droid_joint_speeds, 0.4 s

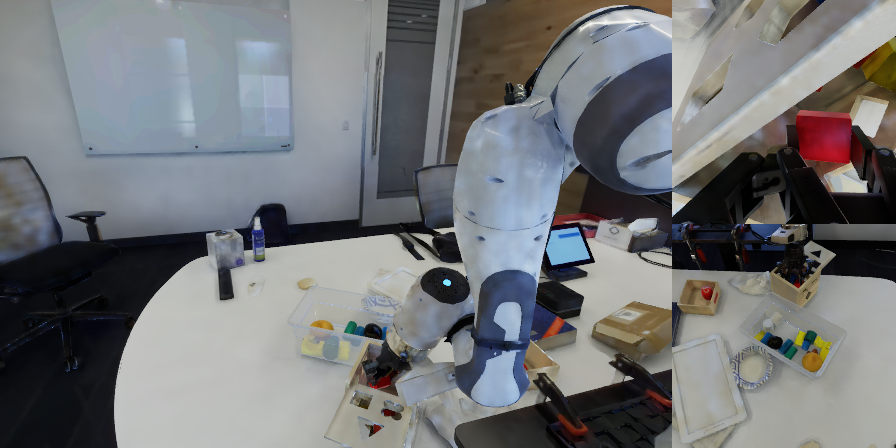R joints 81 49 -32 -142 -7 200 62, 384 326 96, 42 4 -91, -9 100 0, 40. Camera -149 614 669, 89 -29 -34, -30 -95 2

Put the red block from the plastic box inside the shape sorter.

[-0.03, 0.00, 0.02, 0.00, -0.01, 0.01, -0.01, 1.00]
